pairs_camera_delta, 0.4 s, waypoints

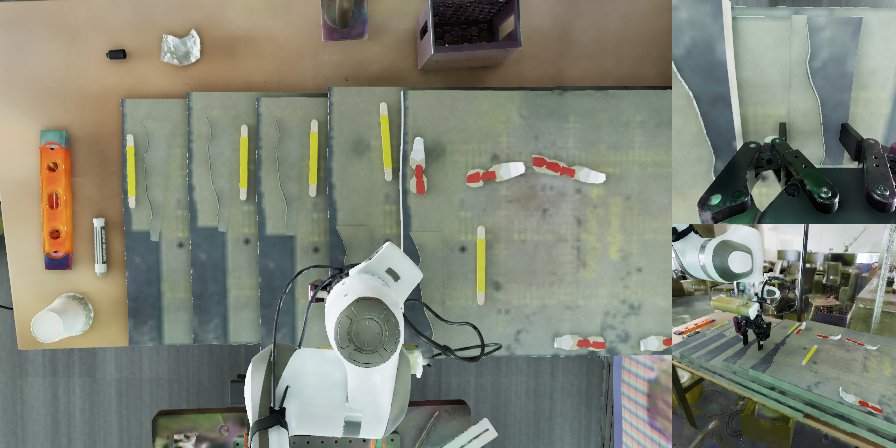R 29 96 957, 0 -4 100, -100 0 0, 60. Camera 1046, 1 6 -100

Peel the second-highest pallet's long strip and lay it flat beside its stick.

position x=+3 y=-9 z=+3 rotation rx=+0.9 ry=-0.5 rz=-0.1
